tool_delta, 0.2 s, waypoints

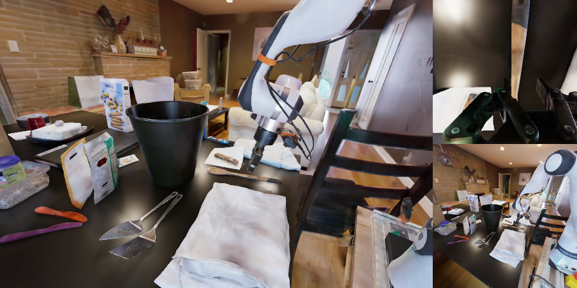R 152 375 634, -25 97 3, -25 -3 -97, 46. Camera 431, 2 41 91, 100 -4 0

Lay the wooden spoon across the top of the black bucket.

R500495520503501499499
